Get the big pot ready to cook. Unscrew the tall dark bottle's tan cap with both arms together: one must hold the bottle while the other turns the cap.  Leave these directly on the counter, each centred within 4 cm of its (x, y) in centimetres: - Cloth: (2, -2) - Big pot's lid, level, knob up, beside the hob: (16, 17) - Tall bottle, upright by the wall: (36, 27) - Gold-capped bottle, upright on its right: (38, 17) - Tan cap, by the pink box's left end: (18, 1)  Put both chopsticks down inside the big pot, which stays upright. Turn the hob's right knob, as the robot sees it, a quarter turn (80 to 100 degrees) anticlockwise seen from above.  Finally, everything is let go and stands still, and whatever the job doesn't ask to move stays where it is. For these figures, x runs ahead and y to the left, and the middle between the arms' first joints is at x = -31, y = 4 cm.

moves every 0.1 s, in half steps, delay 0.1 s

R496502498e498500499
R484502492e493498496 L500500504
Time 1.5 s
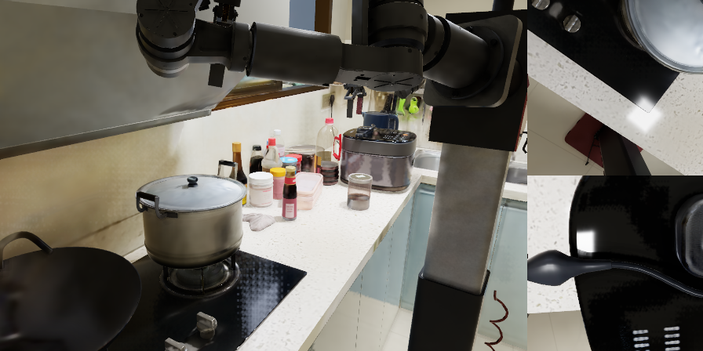C518 R594566642499600502559499581087e645535646 L478513421480597513491485598086e469490376

R474506485502500501500e485498495 L500500504
R462508477503502504500e480500490
R451512469504502504500e475500488
R441514462504500504500e470498485
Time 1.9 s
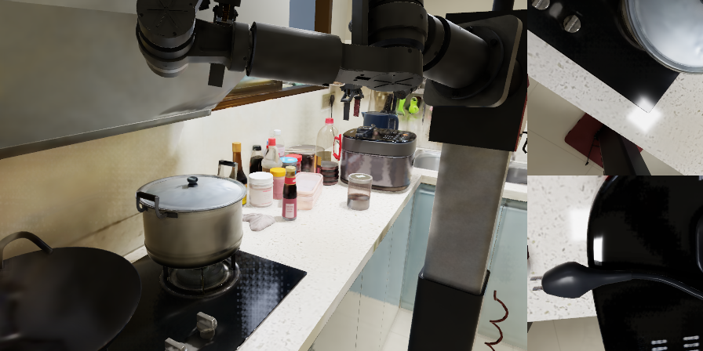C518 R588569638498600504561498579087e642535644 L478513421480597513491485598086e469490376

R434516454506500505500e464496482
R429518445508500506500e461494480
R424518437509498509500e458492477
R419516429510496512500e454490475
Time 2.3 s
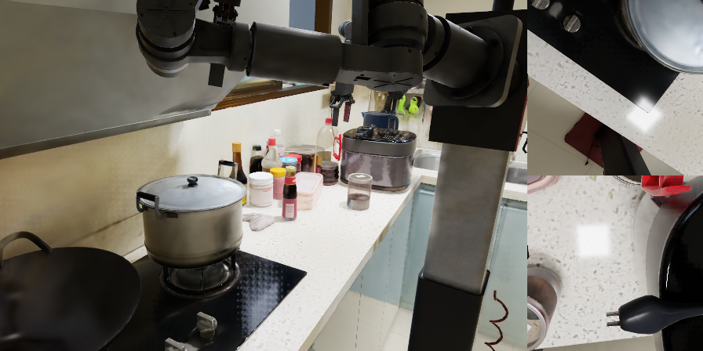C518 R573573628494599509562497578087e635534640 L478513421480597513491485598086e469490376

R419516421510496512500e451486473
R417514416512494513500e449480472
R420512409513492515500e450476471
R422510405513492518500e450474471
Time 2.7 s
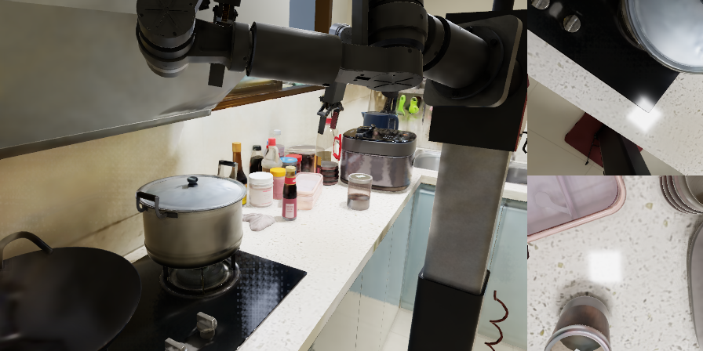C518 R557577611484597517561496579087e625531635 L478513421480597513491485598086e469490376

R428510402514490521500e451470469
R434508400513486522500e453468470
R442506402514486521500e453462470
R446504402513484522500e453458468
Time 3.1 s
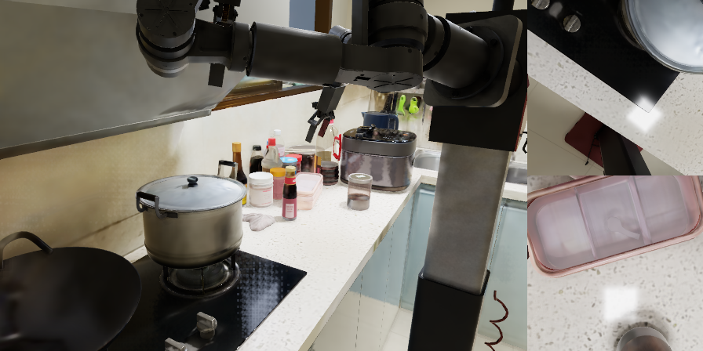C518 R543579591468592524557498582087e616525628 L478513421480597513491485598086e469490376

R452502404513482524500e457458470
R460502411511482523500e461456471
R468506417511480523500e462454472
R472506426512480521500e465452471
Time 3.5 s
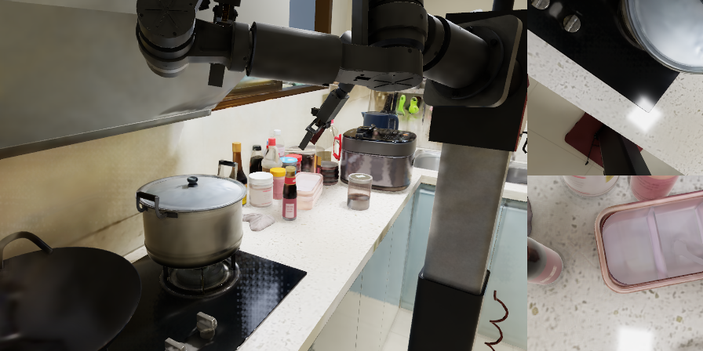C518 R534581572450583526548501588087e608517622 L478513421480597513491485598086e469490376

R477504435510480521500e467452472
R484506443509482518500e472452475
R488508452510482516500e475456474
R491508460508482515500e479458479
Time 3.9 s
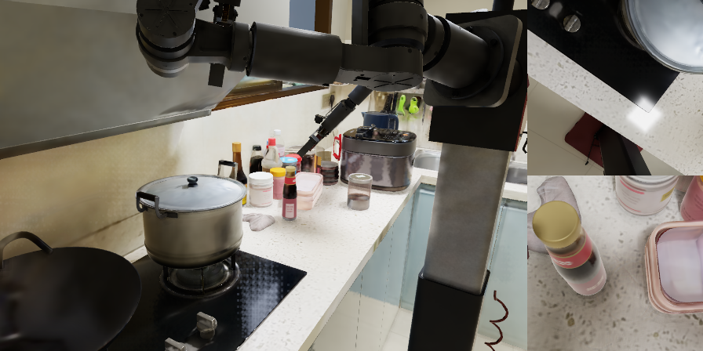C518 R531583559437574523536502593087e602508617 L478513421480597513491485598086e469490376

R493506470505484512500e484462483
R494504477506486510500e487466485
R495502484505490507500e489472486
R496500489504492506500e492478489
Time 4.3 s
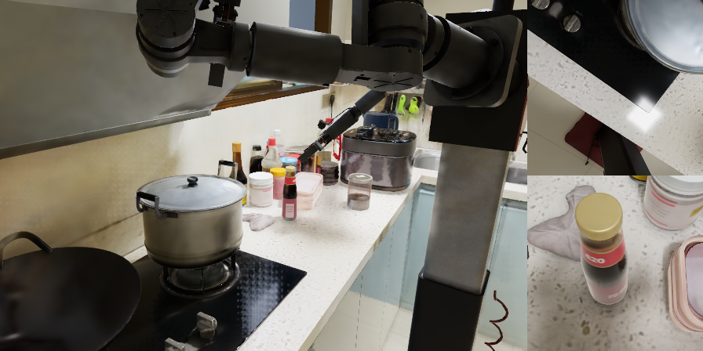C518 R530584554430568519527501596087e599502614 L478513421480597513491485598086e469490376

R496500496503496504500e496486496
Re497494496
hold
hold
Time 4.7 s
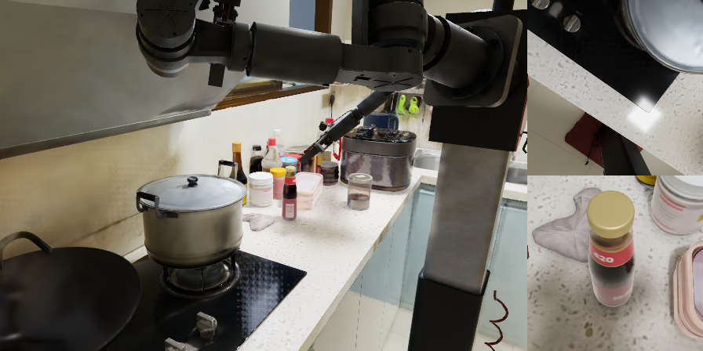C518 R530584553428567519526500597087e598500613 L478513421480597513491485598086e469490376

hold
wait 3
R493508501500500500463
R486518502500500500463
R483522503500500500470
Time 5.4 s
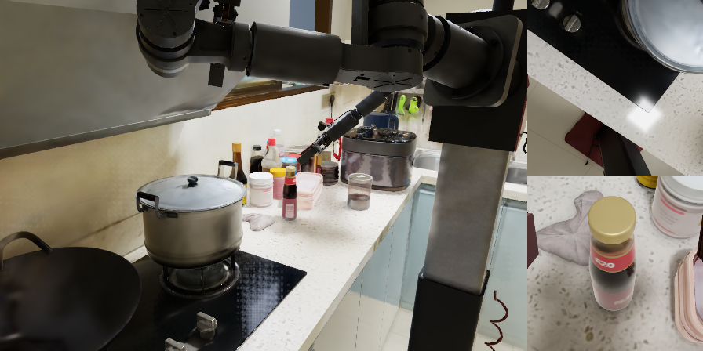C518 R528585553428567519526501597060e598501613 L478513421480597513491485598086e469490376

R483522503500500500490
R483520503500500500506
R483520503
R483522503e498500495
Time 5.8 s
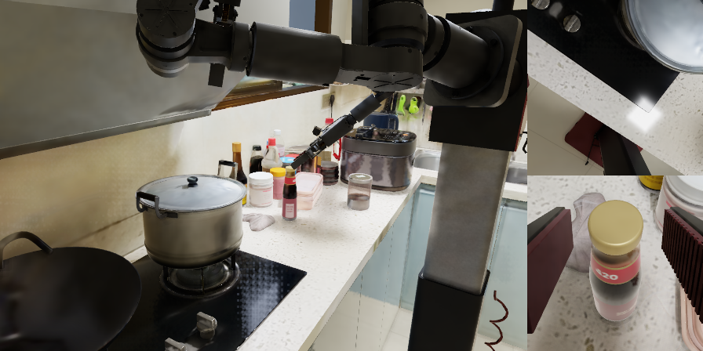C518 R524589554428567519525501597048e598502612 L478513421480597513491485598086e469490376

R483524503e496500494
R483522503
R483520503
R490510502500500500460
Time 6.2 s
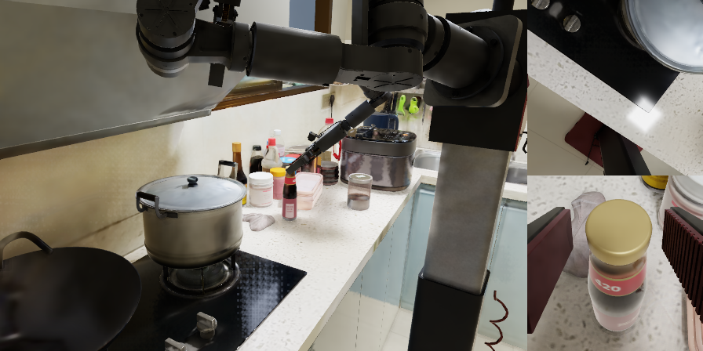C518 R520594554428567519525501597048e598503611 L478513421480597513491485598086e469490376

R499504502500500500460
R500500500500500500462
R500500500500500500468
R500500500500500500468
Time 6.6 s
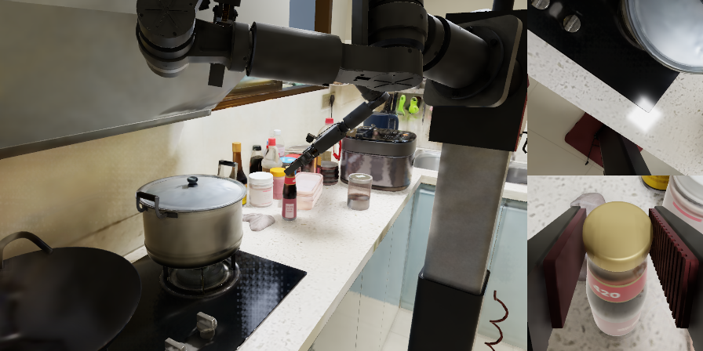C518 R520594555428566519526501597032e598504611 L478513421480597513491485598086e469490376

R500500500500500500468
R500488500
R498476499
R497472501
R496470500
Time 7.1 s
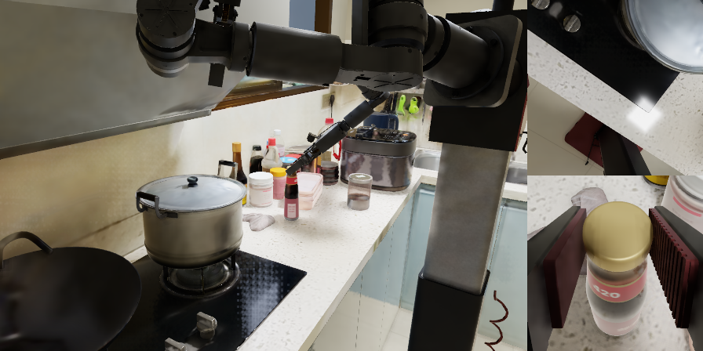C518 R521593554429568518525500597032e598502612 L478513421480597513491485598086e469490376

R495468502
R495468502
R496468500
R496472500
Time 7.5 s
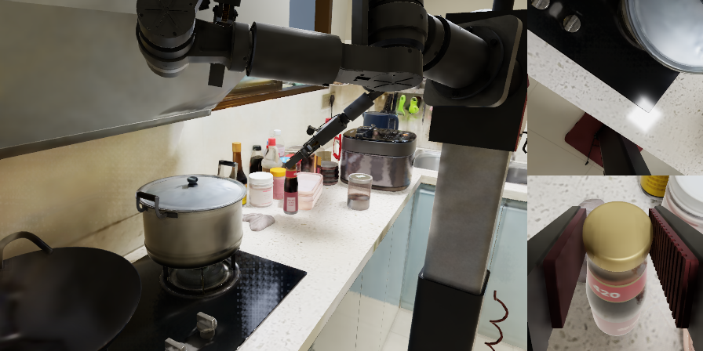C518 R520587554429568518525500597032e598499612 L478513421480597513491485598086e469490376

R496484500
R497492501
hold
hold
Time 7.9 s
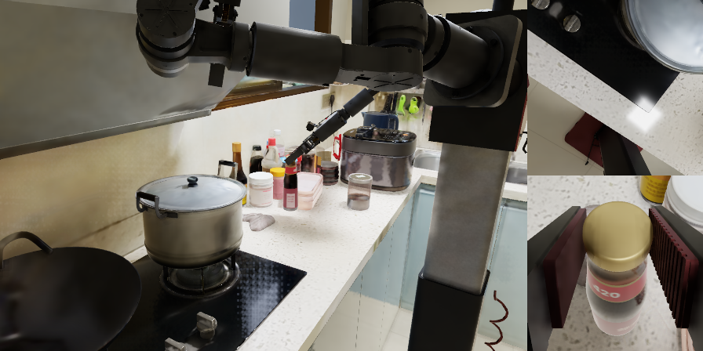C518 R520585554428567518525500597032e598498612 L478513421480597513491485598086e469490376

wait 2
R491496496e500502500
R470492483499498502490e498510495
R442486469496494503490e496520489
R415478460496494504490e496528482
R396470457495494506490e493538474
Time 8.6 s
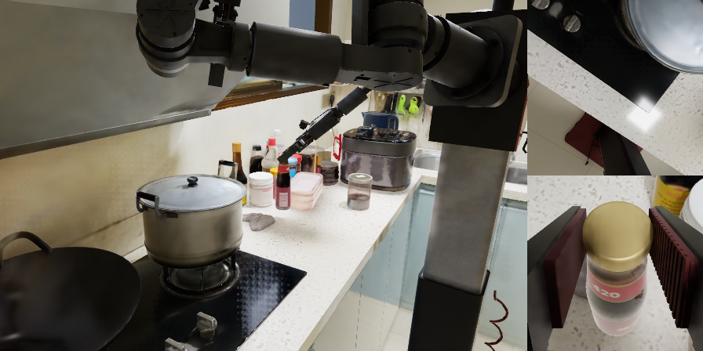C518 R509582550427566515521501598032e597501610 L478513421480597513491485598086e469490376

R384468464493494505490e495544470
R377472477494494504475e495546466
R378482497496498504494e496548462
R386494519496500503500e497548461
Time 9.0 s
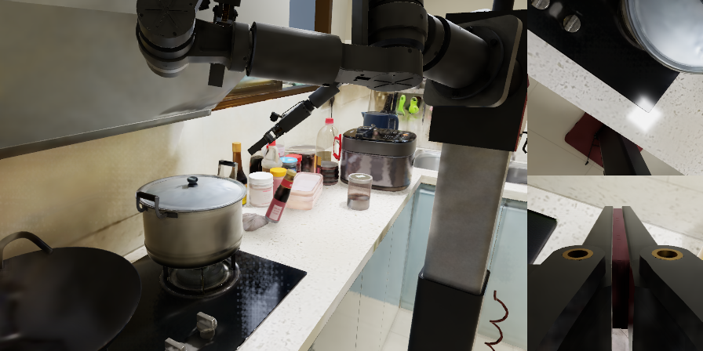C518 R482574545423563510516503599000e596509604 L478513421480597513491485598086e469490376

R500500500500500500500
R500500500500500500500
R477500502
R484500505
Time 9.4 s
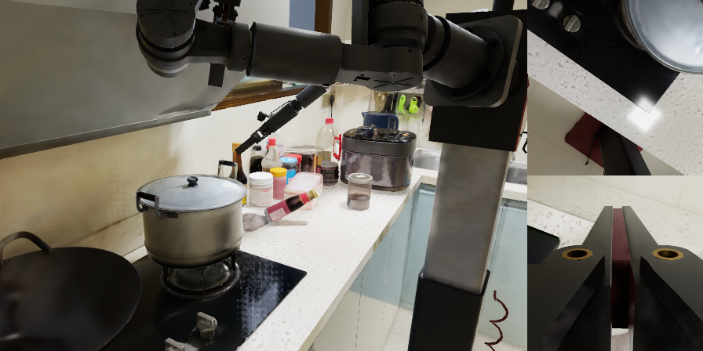C518 R476574547423562510515502599000e596514601 L478513421480597513491485598086e469490376

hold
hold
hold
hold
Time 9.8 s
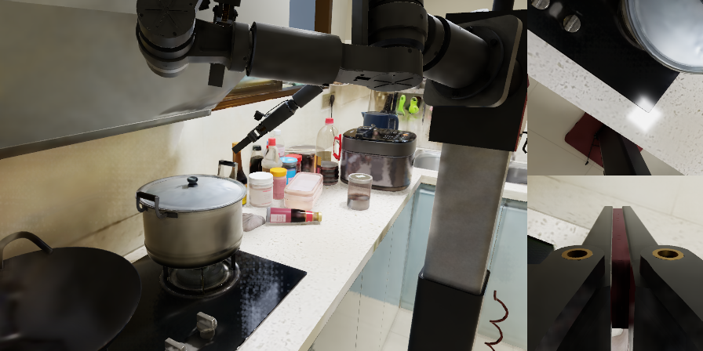C518 R476574547423563510515503599000e596513602 L478513421480597513491485598086e469490376

R512502499513488497540
R521502499525478495540
R524502501528476494540
R523504503528476494540
R523506503528476494540
